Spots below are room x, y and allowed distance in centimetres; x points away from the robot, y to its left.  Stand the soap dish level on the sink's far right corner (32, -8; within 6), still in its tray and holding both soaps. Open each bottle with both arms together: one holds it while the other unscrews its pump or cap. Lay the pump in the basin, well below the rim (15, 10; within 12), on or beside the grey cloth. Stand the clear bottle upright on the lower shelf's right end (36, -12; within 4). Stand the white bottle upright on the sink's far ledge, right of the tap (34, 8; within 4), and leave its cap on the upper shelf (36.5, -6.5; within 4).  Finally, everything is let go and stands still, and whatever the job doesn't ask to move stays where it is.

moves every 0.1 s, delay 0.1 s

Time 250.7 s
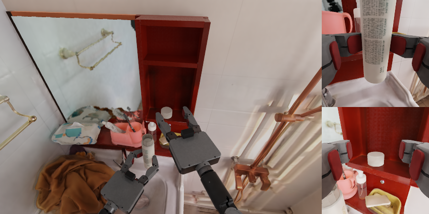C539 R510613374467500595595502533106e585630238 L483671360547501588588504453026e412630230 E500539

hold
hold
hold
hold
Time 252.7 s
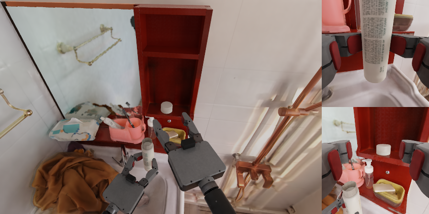C539 R509613358467500594594503533106e582633220 L484683360548500588588503452027e416629249 E500539

R496512498500497500500 L500514500
R497512499500497500500 L499514500
R496513499500497499500e500517499 L500514501e497518500
R496513499500497501500 L501514500
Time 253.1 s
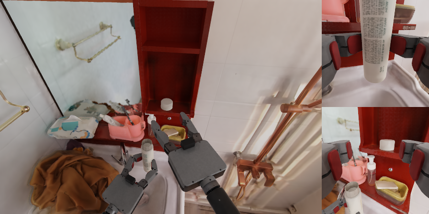C539 R507607361462500593593502538106e582627223 L484677364548501588587504452027e416622253 E500539

R496512499500497501500 L500514499
R497513500500497499500e501518501 L500514501e497519498
R496513499500497500500 L500515501e496519497
R496513499500497501500 L499514500
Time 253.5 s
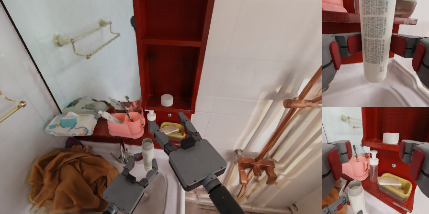C539 R505607359459501591591502541106e582628221 L484678363549500587587503451026e414623253 E500539

R496514499500497500500 L500515500
R496512500500497500500 L500514500
R496512500500497500500 L500514500
R496513499500497500500e504518505 L500514500e496519498
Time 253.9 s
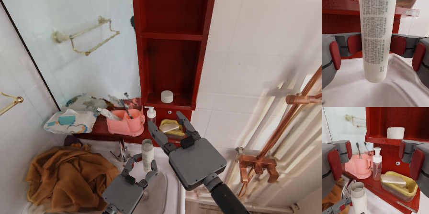C539 R505611363454500589589503546106e588632228 L485683367548501588588504452026e417627257 E500539

R496513499500497501500e503517503 L500515500e495519497
R497512500500497500500 L500514500
R496513500500496500500 L500515501
R496512499500497500500 L499514501
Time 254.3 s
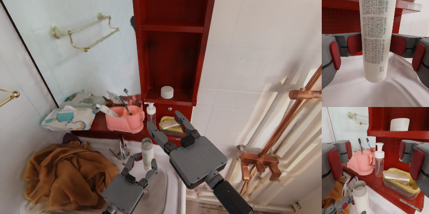C539 R505606359450501587587503550106e591629227 L486678363548501588588503452026e418623252 E500539

R497511501500498500500e501514505 L498514502
R496510503500498500500e501517509 L499513503
R497509503 L498513502
R497506505500498500500 L497512503
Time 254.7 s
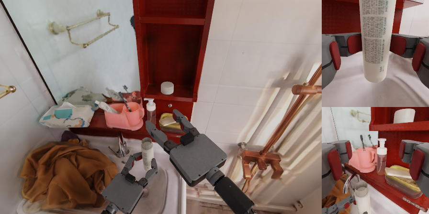C539 R501607361447500585585503553106e591631232 L483680365548501588588504452026e416625254 E500539

R497505507 L497513505
R498505506e497510506 L497512505
R497504507e494511507 L496511505
R497504509 L496512506
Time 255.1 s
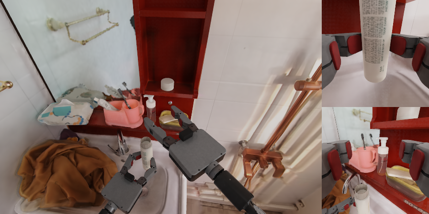C539 R500603361446500584584502554106e591630234 L483679364549501587587504451026e415623254 E500539

R498504508 L497511505
R498503509 L496508507
R498504511 L495508510
R498503507e493507505 L497506507
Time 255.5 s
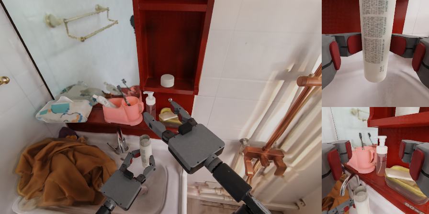C539 R498600370446500584584503554106e590629245 L480678372548501588588504452026e414623260 E500539

R498503507e492502500 L497503508500499500490
R498504510 L496502512500498500490
R498504508 L497502510
R498503508 L497502510
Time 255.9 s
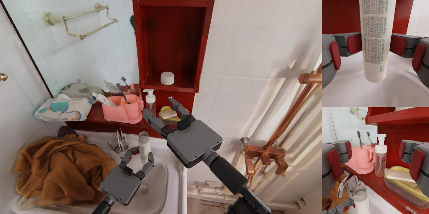C539 R498600372445500584583503555106e590630247 L480678374547501588588504453026e416623260 E500539

R498504510 L497500513501498500490
R499503508 L497500511
R498504508e493501501 L497502510
R497504510e493503504 L496501513500499500490
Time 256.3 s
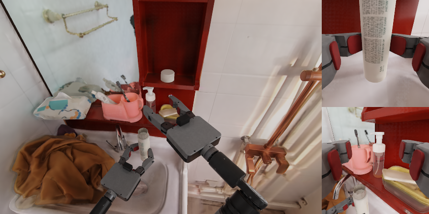C540 R498596375447500585585503553106e587626248 L479672378547501589588504453026e415619263 E500539

R499504508 L497500511
R498503507 L497501510500498500490
R498503508 L496500512
R499502507 L497500511
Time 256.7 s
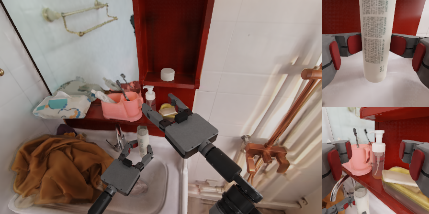C539 R495598380447500585585503553106e582628251 L476673385545501589589504455026e412620267 E500539

R499503506 L497502511500498500490
R499503506 L497501512
R499502505 L497501510
R499501502 L497500511501499500490
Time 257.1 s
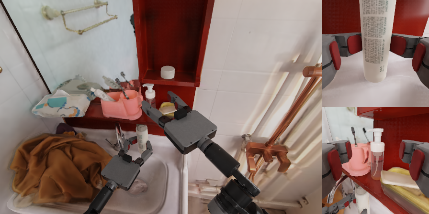C539 R497598379446500584584502554106e586628252 L476673386542501591591504458026e416620265 E500539

L496501513501498500490
L497501509
L498499507
L498501508500499499490
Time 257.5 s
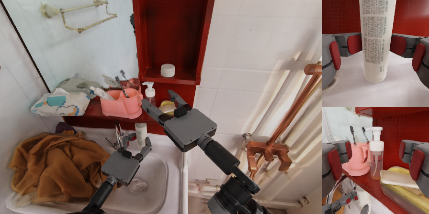C539 R497597380446501584584503554106e585627253 L475670390541501591591504459026e416619267 E500539

L499505508
L501508506
L501511503
R500498500 L500510501
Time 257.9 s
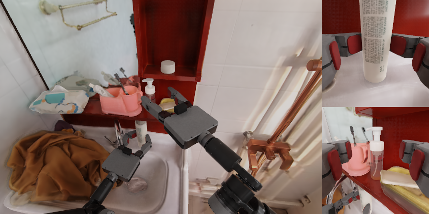C538 R497590381445500584584503554106e587623257 L475665393539501592592503461026e418615268 E500539

R500497500e497504504 L500509500
R500497500 L500508500
R500497499 L499508500
R500497499 L499506500
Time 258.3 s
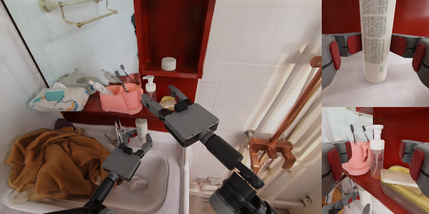C540 R497591381445501584584503554106e586626258 L475667393539500592592503461026e417618268 E500539

R500497500 L500505500
R501497500 L500503500
R501498500 L502502504501500501540
L503502507501500501540
